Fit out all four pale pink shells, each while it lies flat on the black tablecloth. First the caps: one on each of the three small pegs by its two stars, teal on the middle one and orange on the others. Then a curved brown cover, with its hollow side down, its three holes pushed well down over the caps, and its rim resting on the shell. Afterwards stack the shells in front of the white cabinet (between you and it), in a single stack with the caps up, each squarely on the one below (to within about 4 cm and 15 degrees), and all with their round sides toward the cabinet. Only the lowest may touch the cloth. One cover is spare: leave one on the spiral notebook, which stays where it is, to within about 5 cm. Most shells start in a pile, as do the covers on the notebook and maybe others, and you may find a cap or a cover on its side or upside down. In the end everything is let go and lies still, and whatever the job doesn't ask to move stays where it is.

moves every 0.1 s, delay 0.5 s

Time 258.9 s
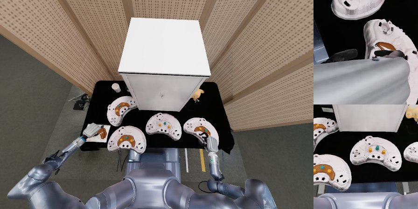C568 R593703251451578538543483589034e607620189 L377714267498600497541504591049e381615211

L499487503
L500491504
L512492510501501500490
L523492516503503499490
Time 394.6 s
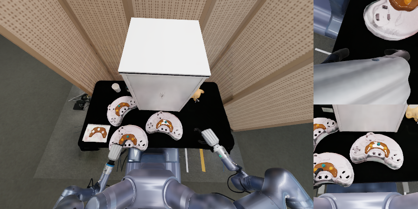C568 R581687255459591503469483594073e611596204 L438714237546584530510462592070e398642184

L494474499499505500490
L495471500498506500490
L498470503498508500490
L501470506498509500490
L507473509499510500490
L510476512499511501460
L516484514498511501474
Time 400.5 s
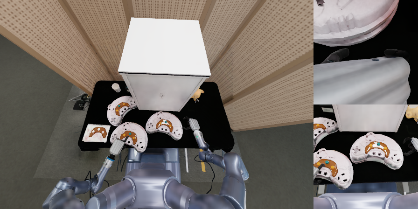C568 R569720284439579511511495599074e595628214 L438715244534591525525466590077e393639193

L500505498
L500505498
L500505498
L500505498
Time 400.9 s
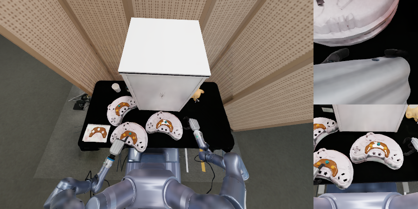C568 R569720284439579511511495599074e595628214 L438715245534590525525465590077e393639193

L500505498
L500505498
L500505499
L500505499
L500505498
L500505498498499501460
L500505498498499501460
L499506497498500501460
L499506497498500501460
L499506497498500501460
L499506497
L499506497
L499506497
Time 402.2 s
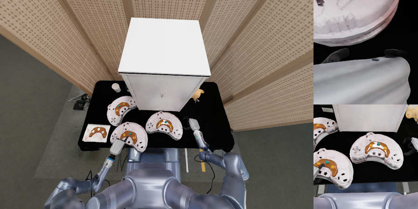C568 R569720284439579511511495599074e595628214 L438715245534590526524465590068e394639193

L499506497
L499506497
L499506498
L499506498
L499506497
L499506497
L499506497
L499506497
L499506498
L499506498
L499504498
L500502499
L500501499
L500501499
L500499499
L500498499
L500497499
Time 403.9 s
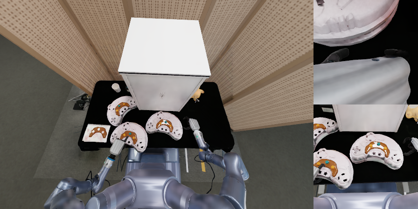C568 R569720284439579511511495599074e595628214 L438715245534590526524465591067e393639193

L500495500
L500496501
L500498501
hold
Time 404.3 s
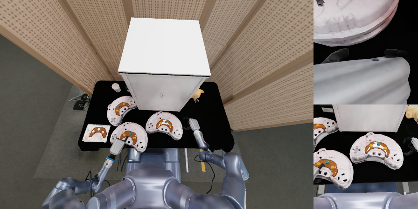C568 R569720284439579511511495599074e595628214 L438715245533591524524467591067e392638193

hold
hold
hold
hold
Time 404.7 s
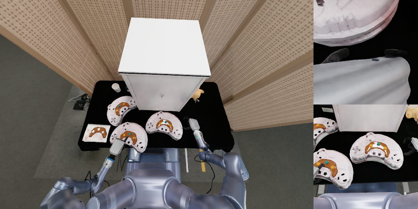C568 R569720284439579511511495599074e595628214 L438714244533591524524467591067e391637193

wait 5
L500498500
L500496499
L500495499
L500495499
L500494498
L500493498
L499493498
L499493499
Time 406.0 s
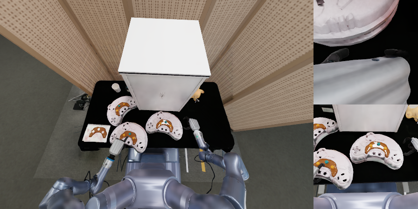C568 R569720284439579511511495599074e595628214 L438713244533591524525467591067e391637194

L500496499
hold
hold
hold
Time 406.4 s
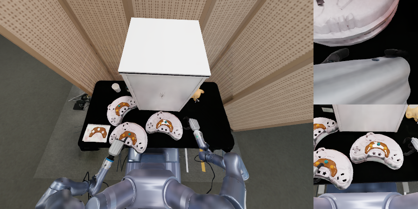C568 R569720284439579511511495599074e595628214 L438710244533591524525467591067e389635194

L500498500
L500495499
R499501499 L500492499
R498501498 L500489499
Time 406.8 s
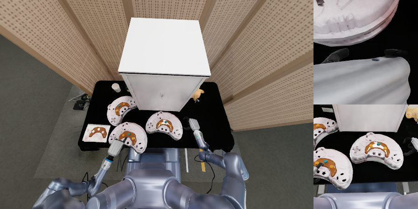C568 R569720284439579511511495599074e595628214 L438709243533591524525467591067e388634194

R497501497 L500485499
R496501497 L500483499
R496502497 L500480500
R496502497 L500479500
R496501497 L500479500
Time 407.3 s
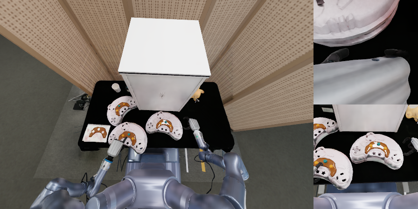C568 R568720284439579511511495599074e595628214 L438706243533591524525467591067e387632194

R495500496 L500480500
R493500495 L500482501
R492500495 L500484500
R488500492 L500487500
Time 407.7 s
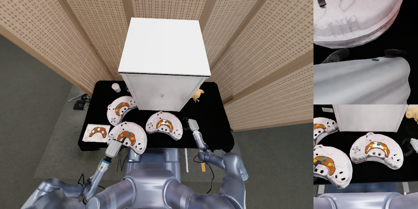C568 R567721283439579511511495599074e595628214 L438699243533591524525467591067e383627196

R484501490 L500489500
R480502487 L500492500
R478503484 L500494500
R475504482 L500497500
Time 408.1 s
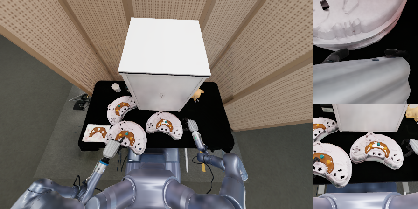C568 R565721281440579511511494599074e595629213 L438691243533591524525467591067e380621197

R473505481497499501500
R500500500500500500500
R500500500500500500500
R510501503500500495500
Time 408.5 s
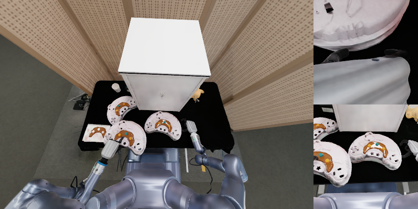C568 R562720279441580513512492599074e595630212 L438687243533591524525467591067e379618197

hold
R502500502
hold
hold
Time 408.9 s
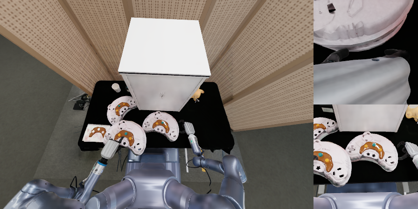C568 R558720277441580514513493599074e594631211 L438686243533591524525467591067e379618198

hold
hold
hold
hold
